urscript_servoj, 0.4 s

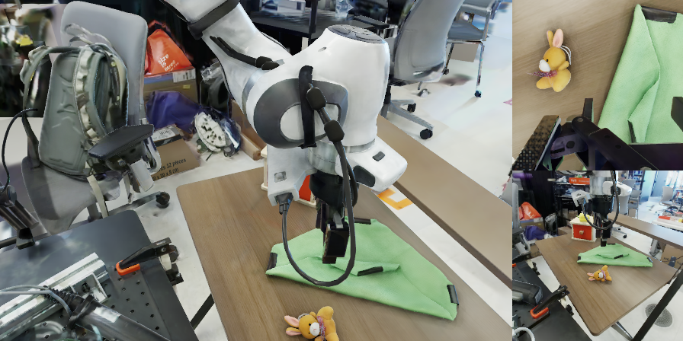R joints 14 25 -18 -121 11 146 17, 574 -37 113, -1 0 -100, 48 88 -1, 76. Camera 265 -365 579, 39 71 -59, 88 -48 0
servoj([0.2447, 0.4401, -0.3061, -2.1185, 0.1990, 2.5410, 0.3009])
rq_move(35)

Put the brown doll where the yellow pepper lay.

servoj([0.1656, 0.3904, -0.3107, -2.2183, 0.2112, 2.5958, 0.1695])
rq_move(37)
